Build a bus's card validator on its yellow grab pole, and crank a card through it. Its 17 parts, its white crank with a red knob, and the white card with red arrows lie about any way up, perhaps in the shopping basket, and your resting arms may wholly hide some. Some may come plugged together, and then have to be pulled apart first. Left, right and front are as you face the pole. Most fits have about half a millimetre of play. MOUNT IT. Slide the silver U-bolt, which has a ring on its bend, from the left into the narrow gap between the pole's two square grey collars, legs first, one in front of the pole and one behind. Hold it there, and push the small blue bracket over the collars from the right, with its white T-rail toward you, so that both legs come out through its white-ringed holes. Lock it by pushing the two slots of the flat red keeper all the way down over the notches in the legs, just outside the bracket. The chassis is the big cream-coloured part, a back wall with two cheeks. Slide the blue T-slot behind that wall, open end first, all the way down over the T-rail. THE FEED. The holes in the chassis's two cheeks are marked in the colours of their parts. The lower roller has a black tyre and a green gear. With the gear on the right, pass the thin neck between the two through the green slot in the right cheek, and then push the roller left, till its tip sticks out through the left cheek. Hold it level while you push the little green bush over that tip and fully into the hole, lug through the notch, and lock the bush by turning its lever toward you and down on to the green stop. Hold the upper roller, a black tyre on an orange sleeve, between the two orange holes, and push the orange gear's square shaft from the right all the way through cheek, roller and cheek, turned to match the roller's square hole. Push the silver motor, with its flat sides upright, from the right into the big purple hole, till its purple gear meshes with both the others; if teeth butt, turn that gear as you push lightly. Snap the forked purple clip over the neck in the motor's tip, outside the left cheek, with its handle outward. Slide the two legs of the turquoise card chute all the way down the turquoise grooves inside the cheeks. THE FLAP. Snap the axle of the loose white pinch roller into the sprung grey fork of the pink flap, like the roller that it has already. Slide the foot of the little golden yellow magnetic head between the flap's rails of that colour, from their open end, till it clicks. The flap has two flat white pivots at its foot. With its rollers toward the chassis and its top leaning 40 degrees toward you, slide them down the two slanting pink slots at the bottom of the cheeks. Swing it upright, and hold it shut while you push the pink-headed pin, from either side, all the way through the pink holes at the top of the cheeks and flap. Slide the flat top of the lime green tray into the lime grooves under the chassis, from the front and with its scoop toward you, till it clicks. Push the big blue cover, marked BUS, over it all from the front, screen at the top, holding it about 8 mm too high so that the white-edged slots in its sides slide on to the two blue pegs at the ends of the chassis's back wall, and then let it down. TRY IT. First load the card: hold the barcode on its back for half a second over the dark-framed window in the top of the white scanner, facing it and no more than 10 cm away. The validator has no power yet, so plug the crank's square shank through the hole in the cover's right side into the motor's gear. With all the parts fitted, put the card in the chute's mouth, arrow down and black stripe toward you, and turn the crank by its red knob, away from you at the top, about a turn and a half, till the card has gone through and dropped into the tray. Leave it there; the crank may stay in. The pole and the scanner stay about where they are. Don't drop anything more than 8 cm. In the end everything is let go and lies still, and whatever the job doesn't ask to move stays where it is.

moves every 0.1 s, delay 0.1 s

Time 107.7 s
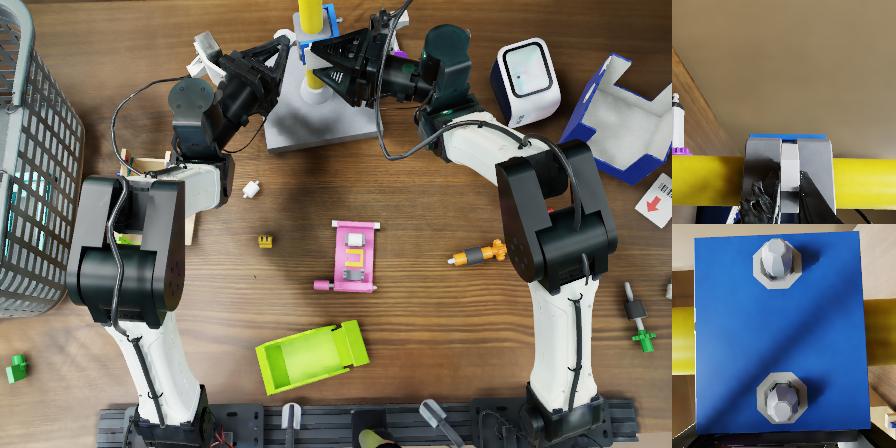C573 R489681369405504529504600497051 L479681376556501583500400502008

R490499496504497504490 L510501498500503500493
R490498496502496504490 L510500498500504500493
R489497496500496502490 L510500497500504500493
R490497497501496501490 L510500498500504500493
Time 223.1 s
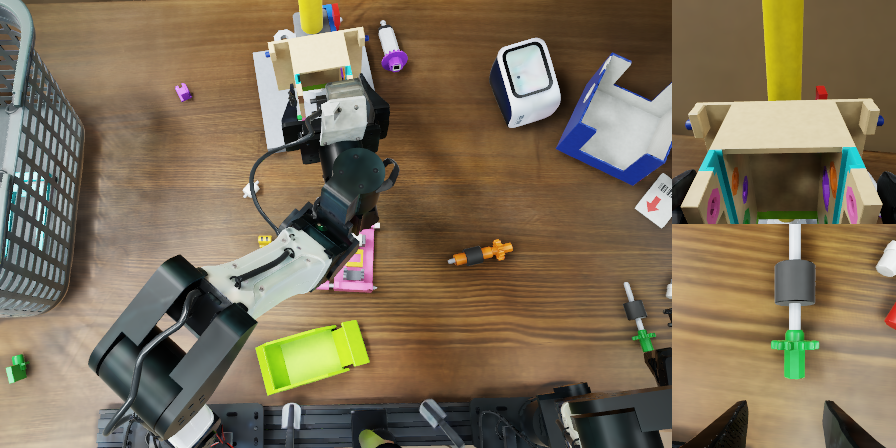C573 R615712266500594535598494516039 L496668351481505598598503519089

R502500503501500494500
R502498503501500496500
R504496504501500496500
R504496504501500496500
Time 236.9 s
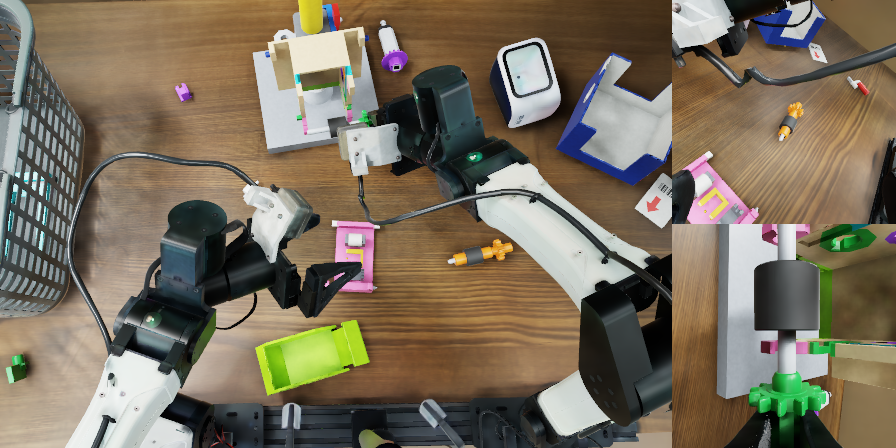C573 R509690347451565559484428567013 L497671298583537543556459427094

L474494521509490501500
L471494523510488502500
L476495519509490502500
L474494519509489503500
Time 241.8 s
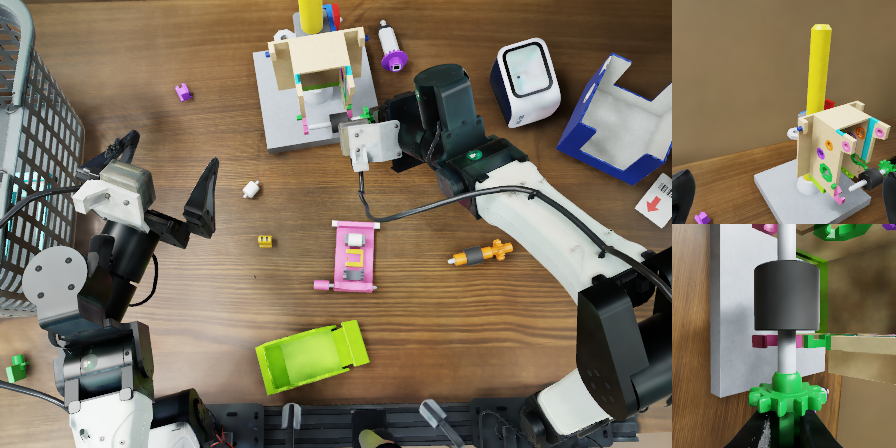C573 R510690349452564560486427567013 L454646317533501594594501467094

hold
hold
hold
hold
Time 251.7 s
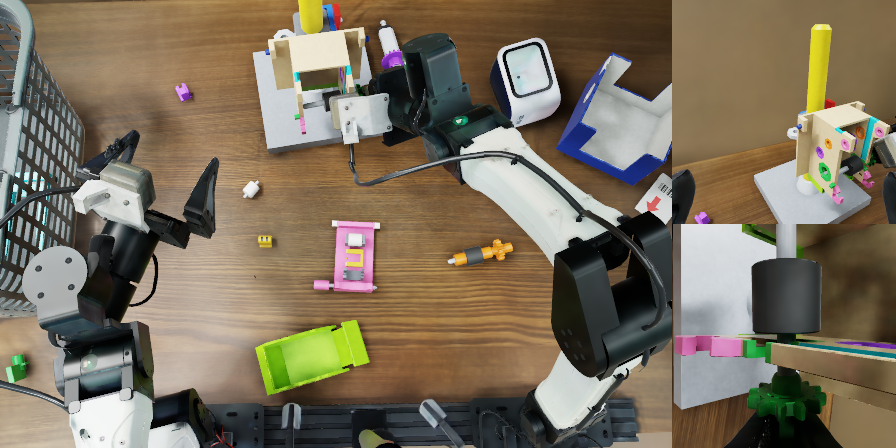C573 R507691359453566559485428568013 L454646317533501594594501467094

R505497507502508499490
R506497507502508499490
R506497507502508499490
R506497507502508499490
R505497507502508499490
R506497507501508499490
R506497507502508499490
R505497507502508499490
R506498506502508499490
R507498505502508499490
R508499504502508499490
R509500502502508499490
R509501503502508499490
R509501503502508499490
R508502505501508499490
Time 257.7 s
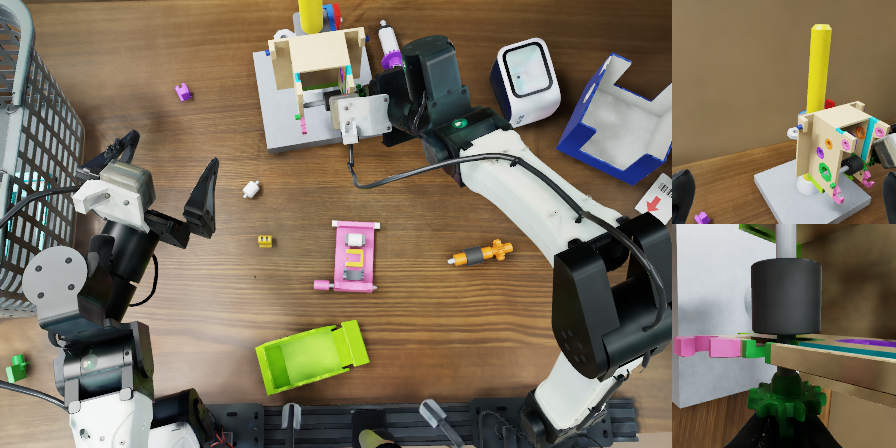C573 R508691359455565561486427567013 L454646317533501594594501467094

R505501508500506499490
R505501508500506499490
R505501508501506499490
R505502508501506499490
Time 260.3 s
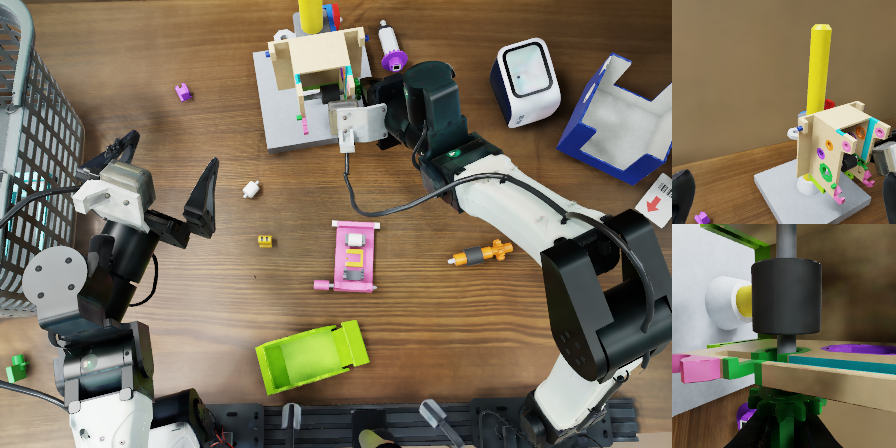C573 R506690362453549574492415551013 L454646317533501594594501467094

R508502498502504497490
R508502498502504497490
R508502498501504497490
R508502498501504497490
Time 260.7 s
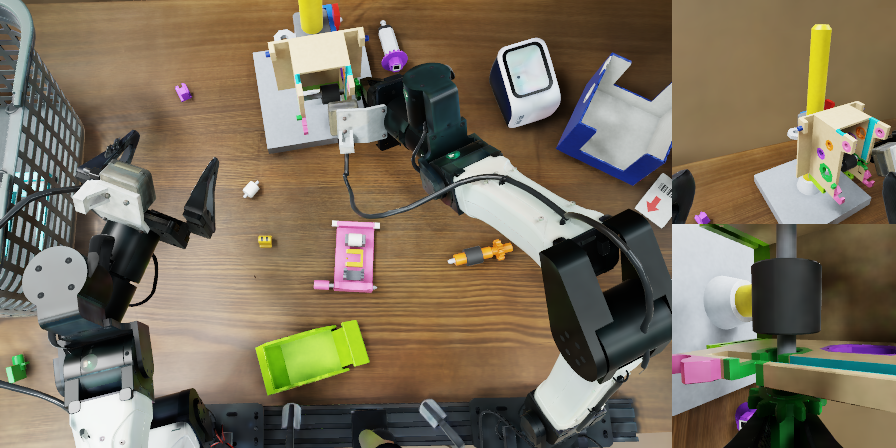C573 R506690362453548574492414550013 L454646317533501594594501467094

R508501498501504497490
R508502498501504497490
R508502498501504497490
R508502498501504497490
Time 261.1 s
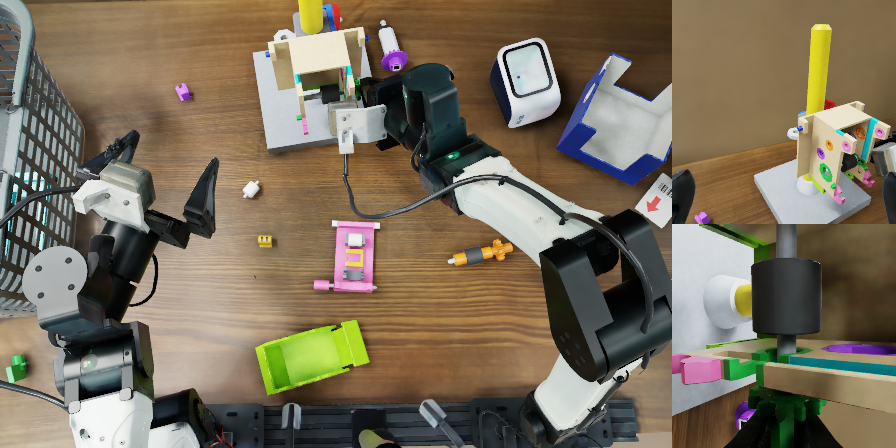C573 R506690362454548575492414550013 L454646317533501594594501467094

R508502498501503497490
R505500497502502498490
R503499496502501498490
R501500496503500498490
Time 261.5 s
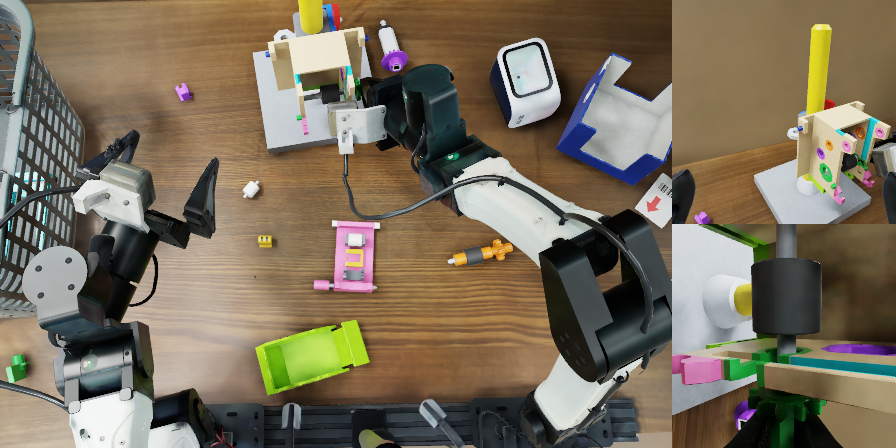C573 R506690362454547575492414550013 L454646317533501594594501467094

R499499496505499499490
R497500496503500499490
R495500496500500498490
R493500495496500498490
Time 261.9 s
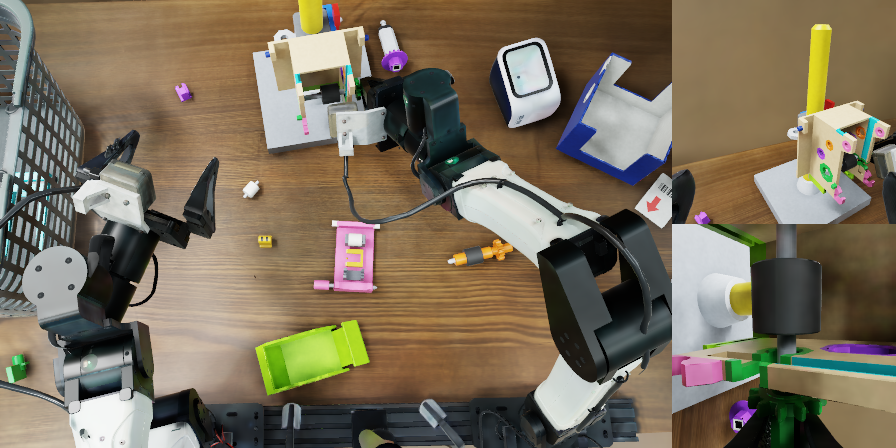C573 R506690362454545576492412547013 L454646317533501594594501467094

R490500495494500498490
R489499495497499499490
R487499496501499500490
R488500496
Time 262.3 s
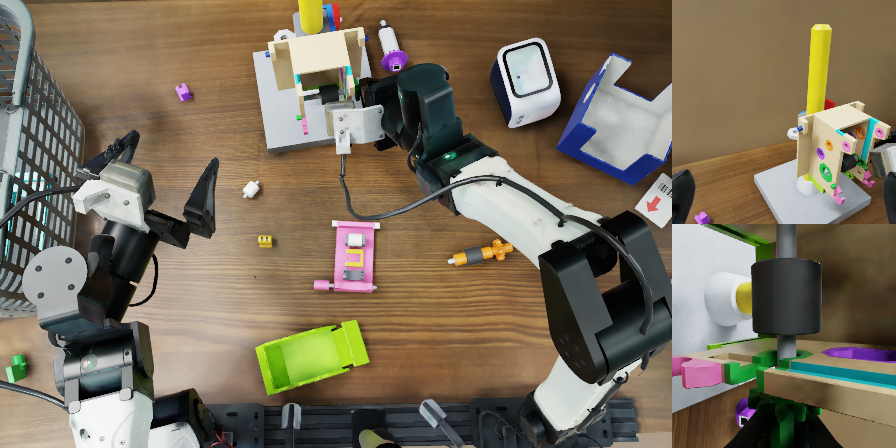C573 R506690361456549575490414550013 L454646317533501594594501467094

R490501496
R490501496
R490501496
R490501496
R490501496
R490501496
R490501496
R490501496
R490501496
R490501496
R490501496
R490501496
R493500497501498501490
R495499497502499501490
R497499497503499502490
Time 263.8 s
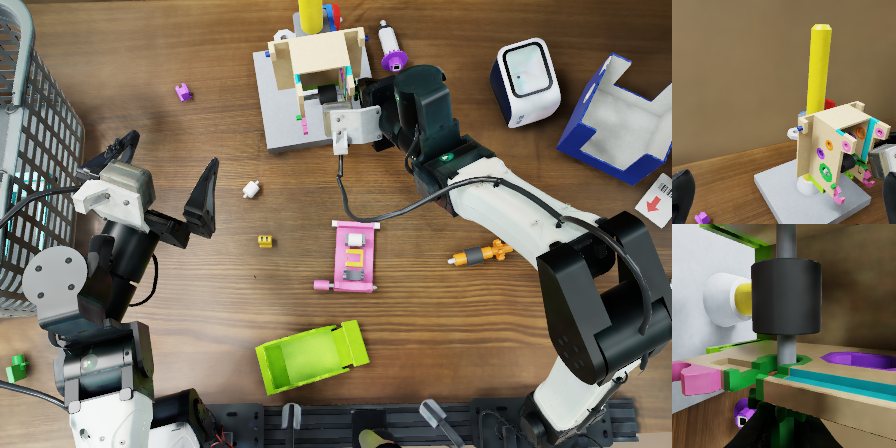C573 R506690361457549576490414550013 L454646317533501594594501467094

R498499496504498502490
R496500495502498501490
R495500494
R494501493496498500490
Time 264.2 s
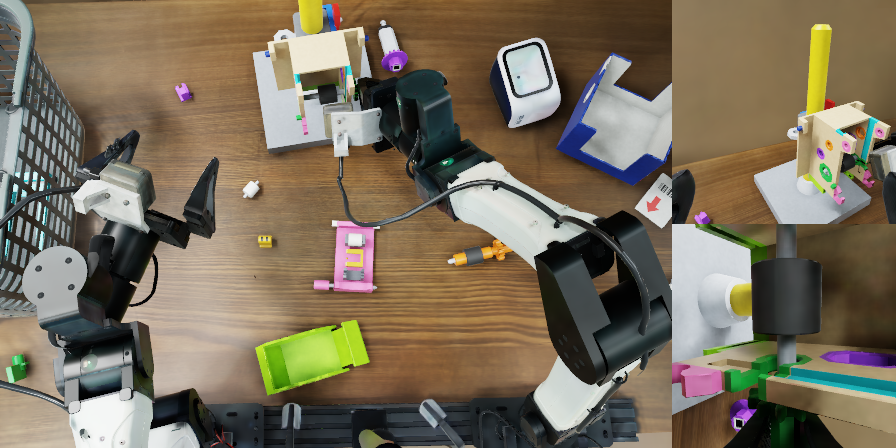C573 R506690361456546577491412547013 L454646317533501594594501467094

R492501493492498499490
R491498494496498500490
R490498495501498501490
R490499495502498501490
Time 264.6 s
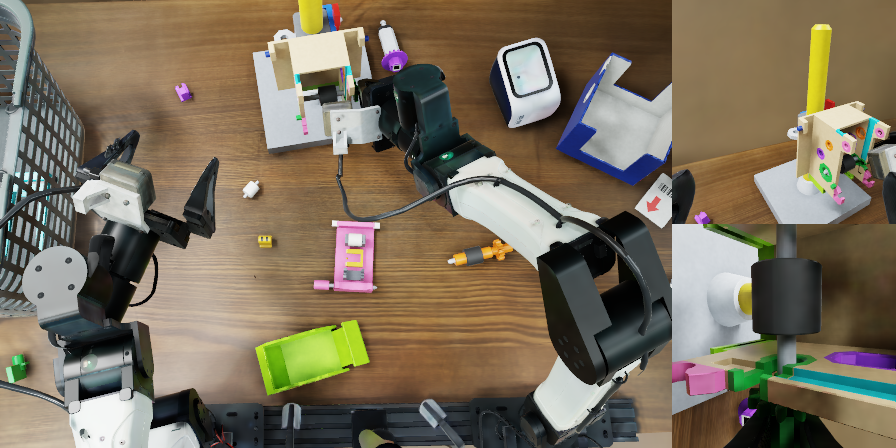C573 R506691361457550575490415551013 L454646317533501594594501467094

R491499495502497501490
R491499495501497501490
R490499495501497501490
R490499495501497501490
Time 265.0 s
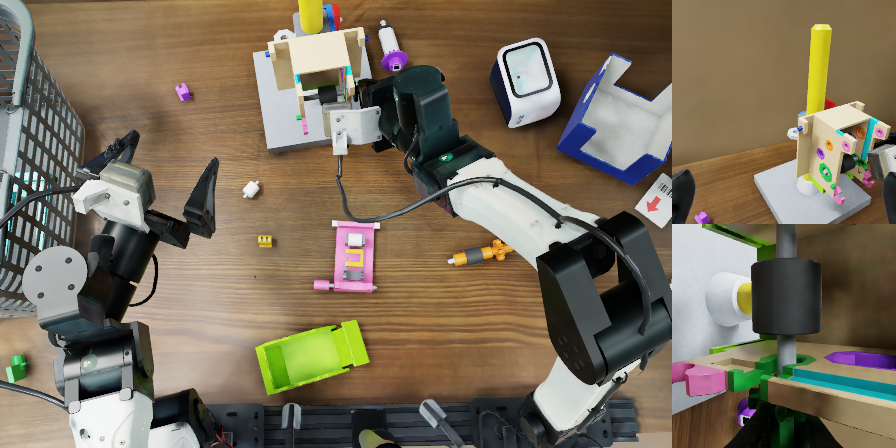C573 R506691361457549576490414550013 L454646317533501594594501467094

R491499495501497501490
R491499495501497501490
R490499495501497501490
R491499495501497501490
R491499495501497501490
R490499495501497501490
R491499495501497501490
R491499495501497501490
R494498496501497501490
R497498497501497501490
R500498498501497501490
R501497498501498501490
R503497498501498501490
R505497499501498501490
R503498499501497501490
R501499498
R501499497
R501499497
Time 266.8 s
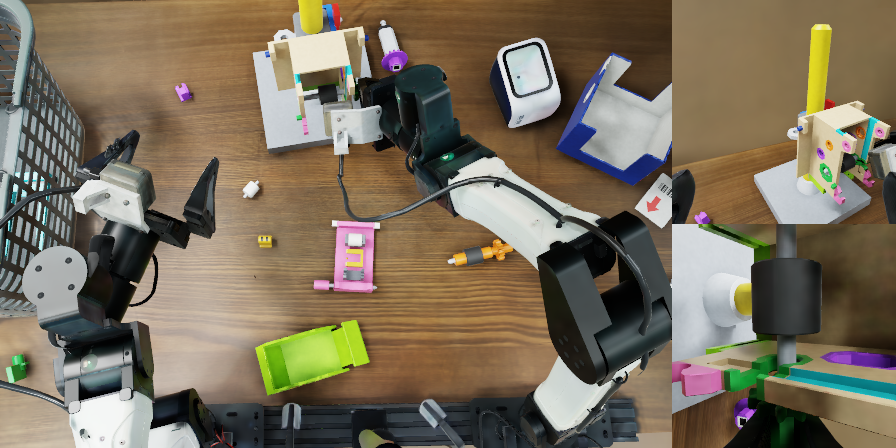C573 R506690361456549576490414550013 L454646317533501594594501467094

R502500498
R502499498
R502500497
R501500497
R501500497
R501500497
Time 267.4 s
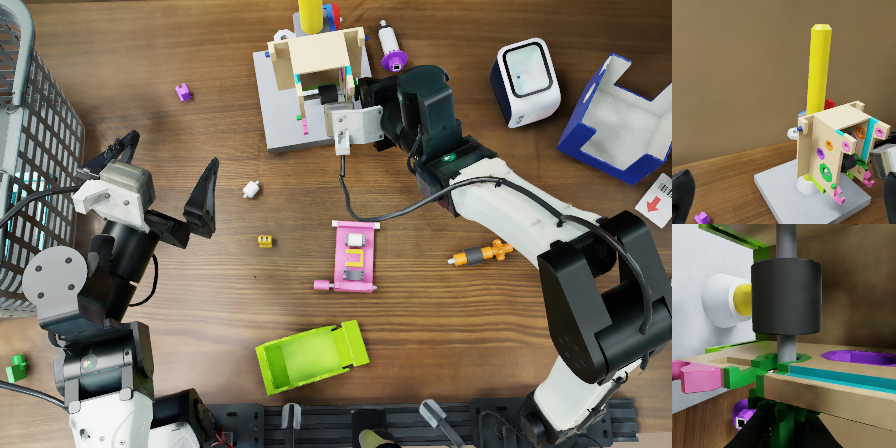C573 R506690361455548576490413549013 L454646317533501594594501467094

R500499497
R500498498
R500498498
R500498498
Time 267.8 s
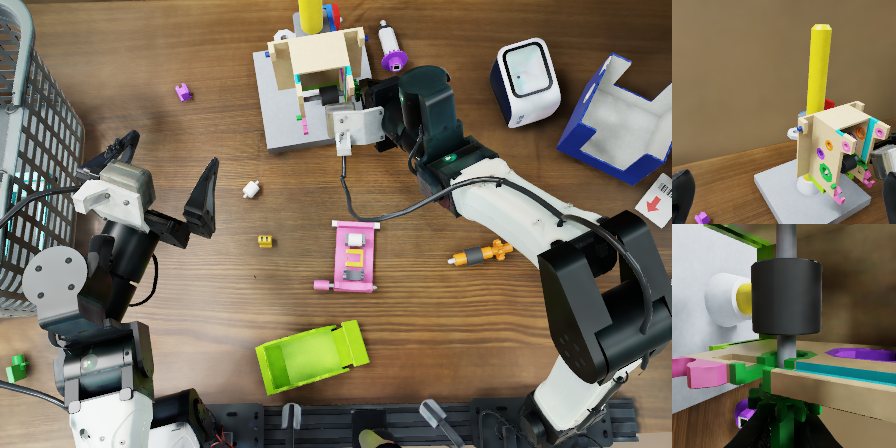C573 R506691361455548575490414550013 L454646317533501594594501467094

R500497499
R499497500
R499497500
R499498500
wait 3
R498499500
R497499500
R496499500
R497499500
R496499501501501501490
R495499501502501501490
R493500500
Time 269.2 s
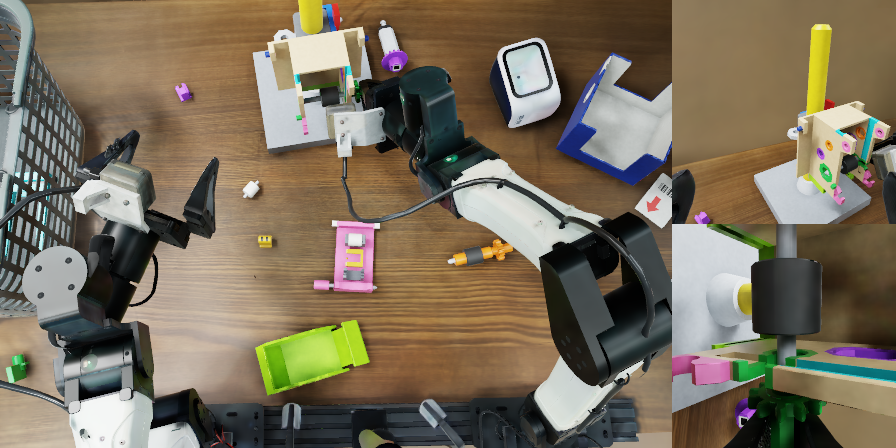C573 R506690361455548575490413549013 L454646317533501594594501467094

R492501499
R490503498499501500490
R489503498
R490503499
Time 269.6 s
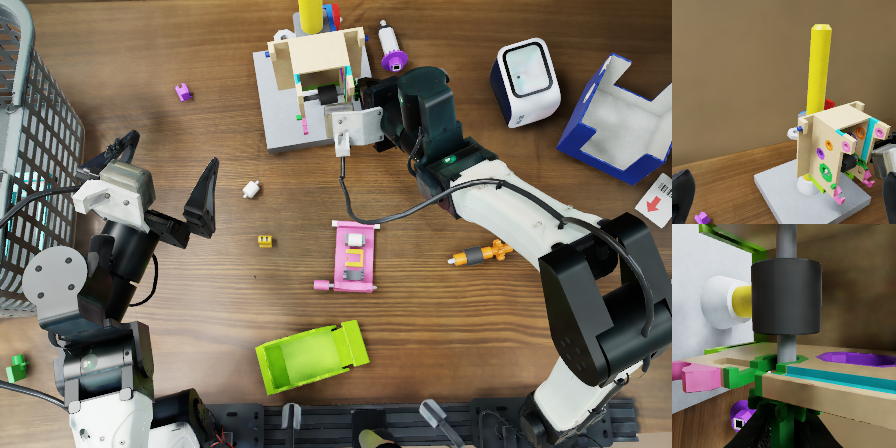C573 R505690361455547576490413548013 L454646317533501594594501467094

R492502500
R493502501
R493502500
R492501500
R492502500
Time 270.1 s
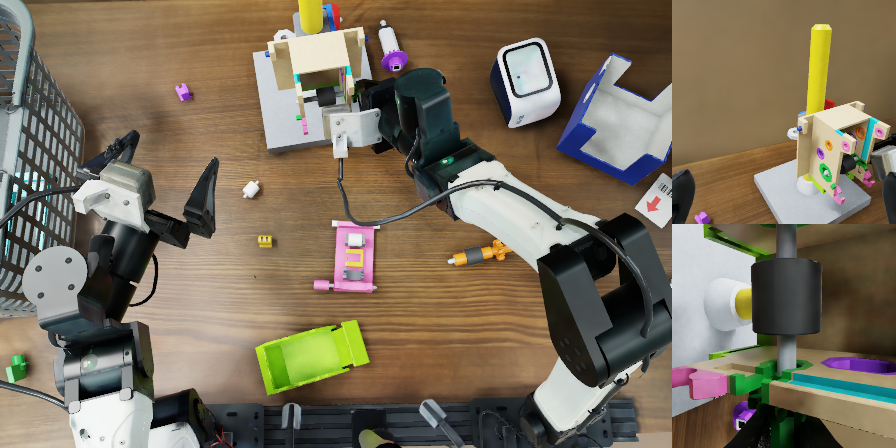C573 R505690360456548576490413549013 L454646317533501594594501467094

R493501501
R495501502
R497502502
R498502502
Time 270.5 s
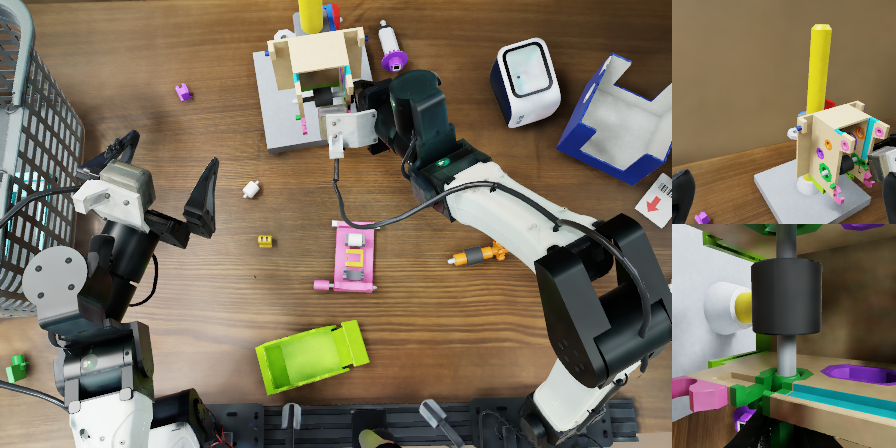C573 R504690360456548576491413549013 L454646317533501594594501467094

R498501502
R498501501
R498500501
R497501501
R498500501
R498500501
R498500501
R498500501
R498500501
R498501501
R498500501 L504484500497502500500
R498500501 L508468501494503499500
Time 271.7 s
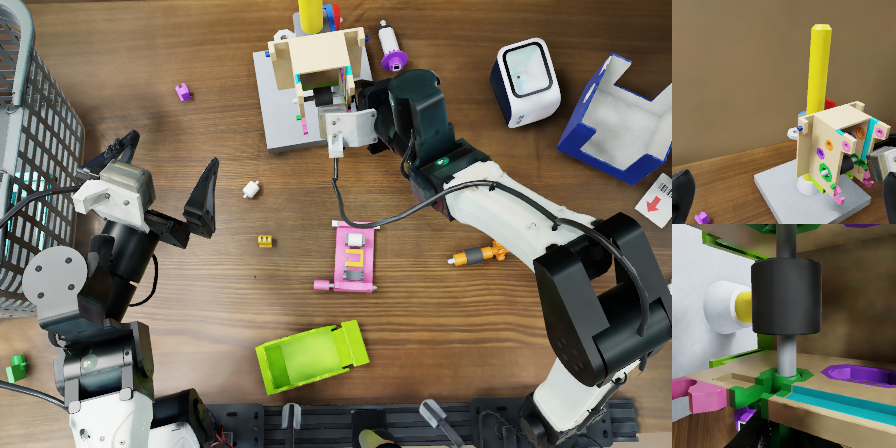C573 R504690360456548576491413549013 L454647317533504594594499467094

R498500501 L496443498499498502500
R498500501 L484428495504493507500
R498500501 L471430489505488510500
R498500501 L462432485507485514500
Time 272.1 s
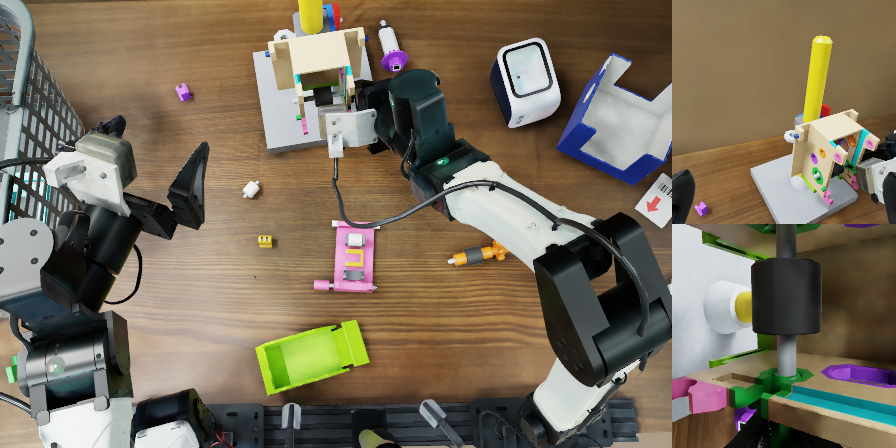C573 R504690360456548576491413549013 L451630316529509595596498471094

R498500501 L459438479507483516500
R498501501 L459443476506482518500
R498500501 L462450473504482519460
R498500501 L463454472503482519460
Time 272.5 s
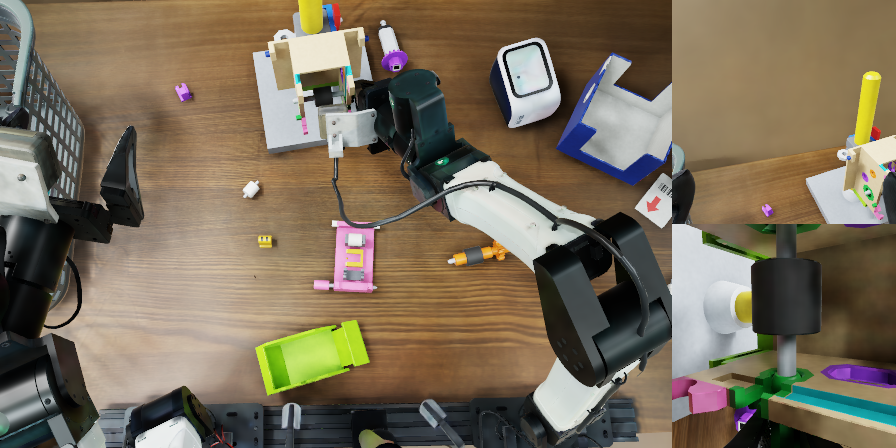C573 R504690360456548576491413549013 L437612308508508599599512491073

R498500501 L463468474500482519460
R498500501 L463478476496482518477
R498500501 L475488485496489514489
R498500501 L474494487494489513500
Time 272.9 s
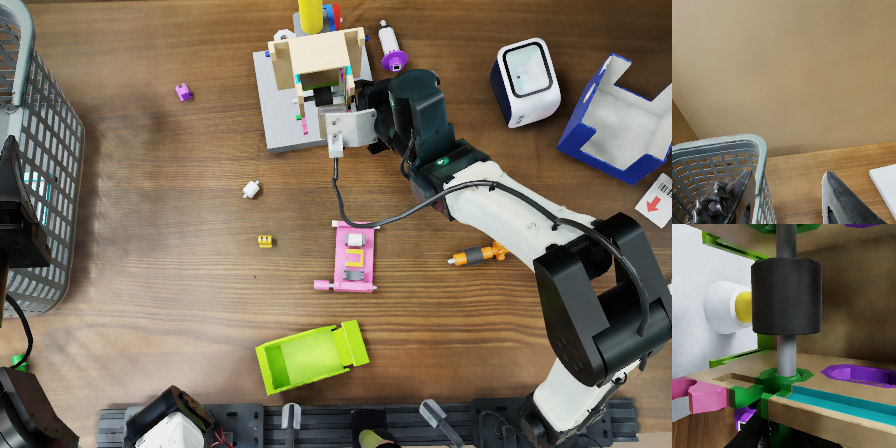C573 R504690360456548576491413549013 L425604300486511598596527511033

R498500501 L469501485491488512500
R498500501 L475500488493491511500
R498500501 L474503488492492510500
R498500501 L473509487489493508500
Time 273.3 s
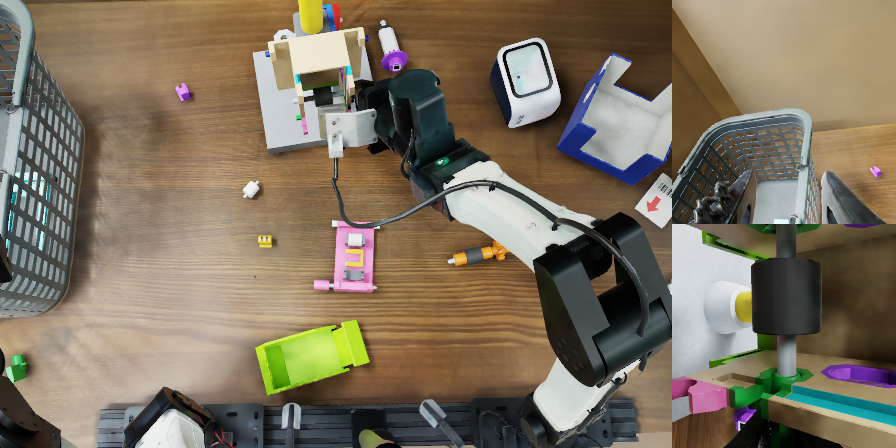C573 R504690360456548576491413549013 L415607295471519594591535521033

R498500501 L474509487490493508500
R498500501 L474511487490495507500
R498500501 L474514485489495506500
R498500501 L473516484488495505500
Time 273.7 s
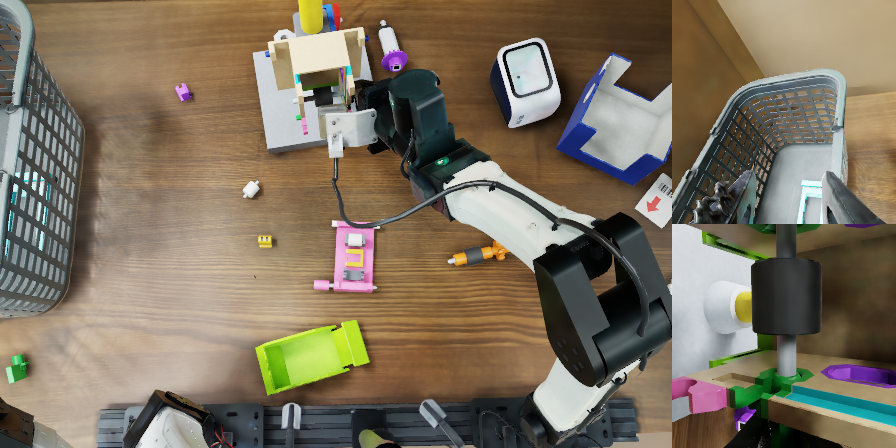C573 R504690360456548576491413549013 L404613290459530586588539528033

R498500501 L483508490492499505500
R498500501 L484510489492500504500
R498500501 L483512485492499503500
R498500501 L478517482491498502500
